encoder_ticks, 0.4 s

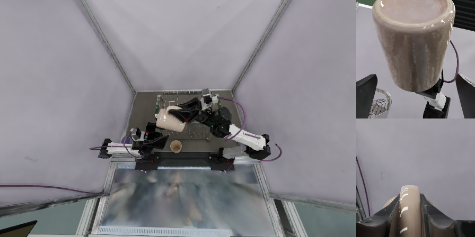R joints 71 69 81 21 -9 18, 93 52 586, 13 83 55, 98 -2 -20, 18. L joints -88 39 23 77 -17 -6, 57 94 469, 31 -45 84, -95 -8 31, 92. Camera -165 14 960, 50 3 -87, 1 -100 -3
2861,2828,2974,2285,1946,2249,18,1049,2491,2312,2922,1860,1981,92

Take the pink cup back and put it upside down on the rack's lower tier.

2861,2827,2976,2294,1953,2248,0,1048,2493,2312,2915,1859,1980,92
